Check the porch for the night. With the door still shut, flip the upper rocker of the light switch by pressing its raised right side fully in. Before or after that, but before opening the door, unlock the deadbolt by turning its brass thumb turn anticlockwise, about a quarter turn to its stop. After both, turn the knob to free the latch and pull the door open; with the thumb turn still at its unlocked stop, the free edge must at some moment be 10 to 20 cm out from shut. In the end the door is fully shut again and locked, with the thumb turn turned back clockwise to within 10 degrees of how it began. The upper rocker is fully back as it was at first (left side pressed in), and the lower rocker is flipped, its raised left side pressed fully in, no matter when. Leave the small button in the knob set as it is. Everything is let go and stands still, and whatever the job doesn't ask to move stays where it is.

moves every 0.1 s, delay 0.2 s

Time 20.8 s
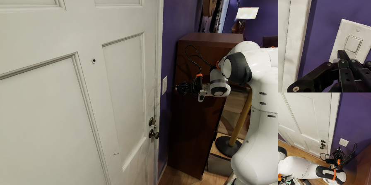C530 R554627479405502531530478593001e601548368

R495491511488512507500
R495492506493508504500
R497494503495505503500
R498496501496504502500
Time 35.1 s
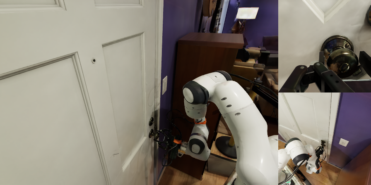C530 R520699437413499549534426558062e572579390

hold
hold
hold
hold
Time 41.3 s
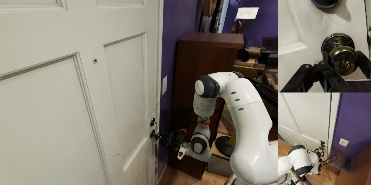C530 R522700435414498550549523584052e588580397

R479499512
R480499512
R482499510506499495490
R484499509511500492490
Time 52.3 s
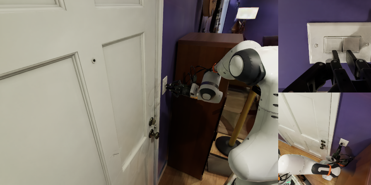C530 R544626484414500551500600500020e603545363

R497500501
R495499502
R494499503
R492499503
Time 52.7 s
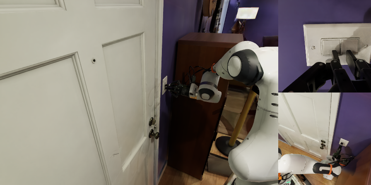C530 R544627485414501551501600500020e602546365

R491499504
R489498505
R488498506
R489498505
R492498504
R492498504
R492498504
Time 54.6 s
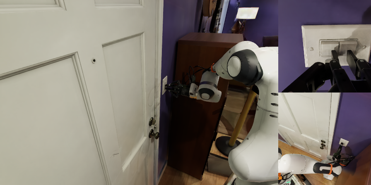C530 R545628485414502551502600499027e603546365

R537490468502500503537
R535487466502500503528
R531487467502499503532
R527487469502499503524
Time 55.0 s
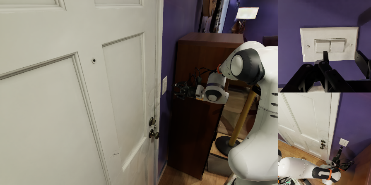C530 R555630482414504551503600498055e605545363

R521487472502500503520
R516488476502500503511
R509488479502500503500
R506488481502499503500
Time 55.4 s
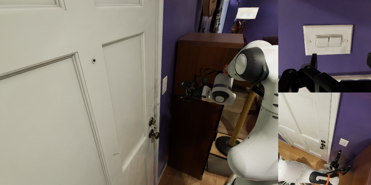C530 R562630478414504551503600498086e607544361

R504488483502499503500
R504488484502499503500
R504488485502500504500
R504488485502500504500
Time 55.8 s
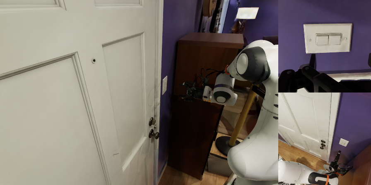C530 R563629477414504551504600498088e608543359

R505490487502500503500
R504493491
R502496495
R500499498
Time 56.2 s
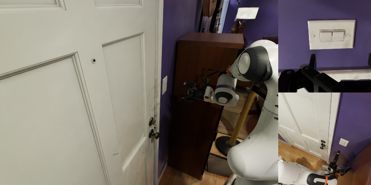C530 R564627474414501551500600499088e608542358

hold
R499502501
R499503502
R499502502
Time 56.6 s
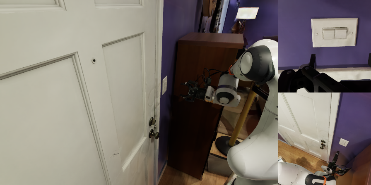C530 R564626472414500551500600500088e608542356

R499502502
R499502502
R499502502
R499502502
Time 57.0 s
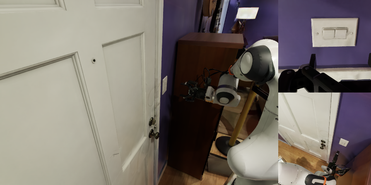C530 R564626472414500551500600500088e608542356

R499502502
R499502502
R499502502
R499501502
R499500502
R499499502
R499499502
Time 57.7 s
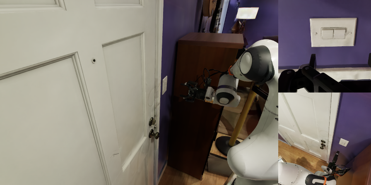C530 R564627472414500551500600500088e608542356

R499499502
hold
hold
hold
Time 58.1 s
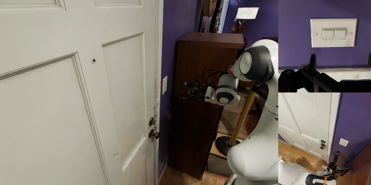C530 R564626473414500551501600500088e608542357

hold
hold
hold
hold
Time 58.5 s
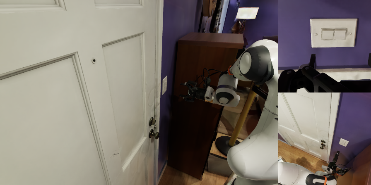C530 R564627473414500551501600500088e608542357

hold
hold
hold
hold
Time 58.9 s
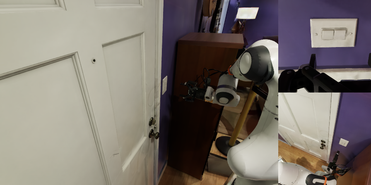C530 R564627473414500551501600500088e608542357

hold
hold
hold
hold
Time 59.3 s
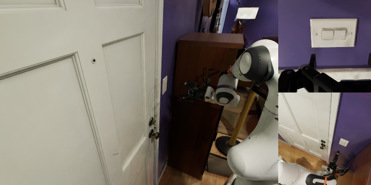C530 R564627473414500551501600500088e608542357

done
